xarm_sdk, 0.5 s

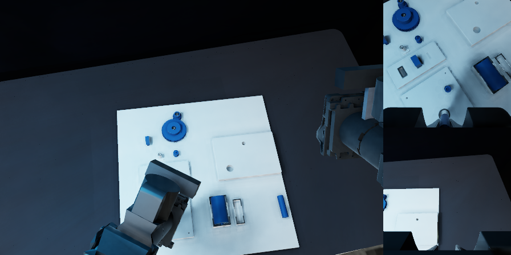R 328 -298 222, 70 -9 -71, -13 -99 0, 26. L 272 23 65, 40 -34 -85, -64 -77 0, 13. Camera 152 -4 769, 41 -10 -91, -23 -97 0
right.set_servo_cartesian([327.5, -298.2, 222.4, -179.6, -44.8, -7.8])
right.set_gripper_position(304)
left.set_servo_cartesian([272.5, 23.1, 64.8, -179.9, -31.7, -40.1])
left.set_gripper_position(152)

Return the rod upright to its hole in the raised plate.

right.set_servo_cartesian([327.5, -298.2, 222.5, -179.7, -44.8, -7.7])
right.set_gripper_position(301)
left.set_servo_cartesian([307.1, -38.3, 113.4, -179.8, -28.9, -42.8])
left.set_gripper_position(0)
